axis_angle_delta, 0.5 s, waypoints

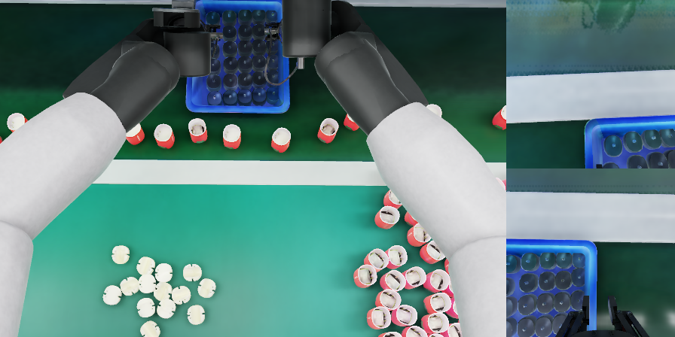R 661 -70 50, 49 0 -87, 0 -100 0, 22. L 681 92 26, 57 2 -82, 0 -100 -2, 4. Camera 151 0 851, 32 -1 -95, 0 -100 1

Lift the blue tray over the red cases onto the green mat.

right position: 0.4 0.3 -0.2; rotation: 0.00 -1.00 0.05 1.1; gripper: 2.2
left position: 0.0 -1.0 0.0; rotation: -0.76 0.15 -0.63 0.2; gripper: 0.0
